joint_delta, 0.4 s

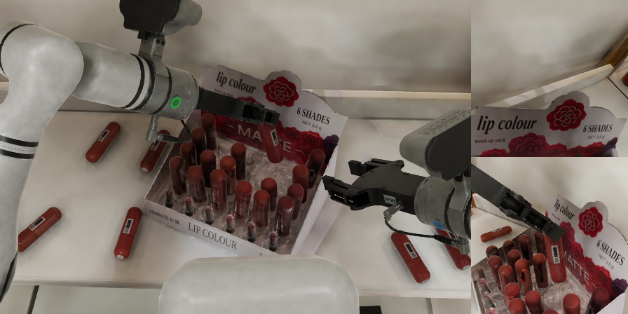R joints 13 100 -84 -127 -125 -74 179, 400 -104 89, 63 55 -54, 63 -78 -6, 41. L joints -55 -104 74 88 121 88 -187, 470 0 121, 40 -65 -64, -58 -72 38, 21. Camera -105 16 722, 64 2 -77, 4 -100 0

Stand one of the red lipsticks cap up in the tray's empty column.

R630376520513547250719501 L463452666617749507381494
